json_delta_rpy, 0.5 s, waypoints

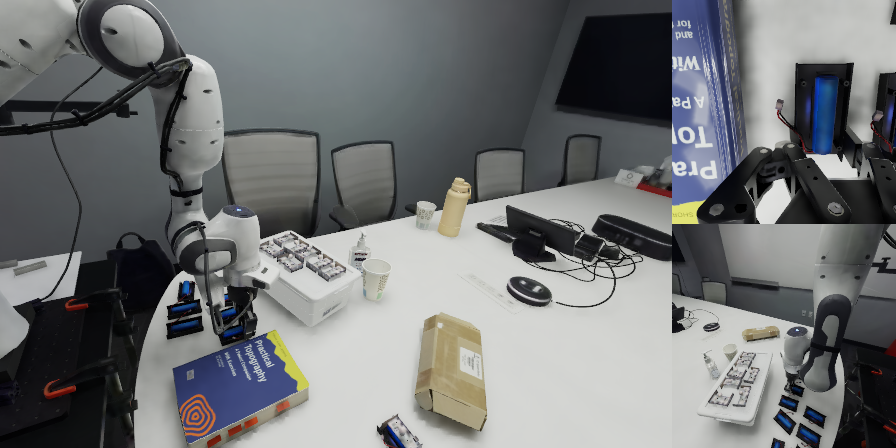R 449 45 14, -1 0 -100, -3 100 0, 43. Camera 293 -611 664, 47 76 -45, 87 -49 8

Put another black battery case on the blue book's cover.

{"arm": {"position": {"x": -1.2, "y": -19.7, "z": 61.5}, "rotation": {"roll": -0.1, "pitch": 0.3, "yaw": -8.6}, "grip": 0.03}}
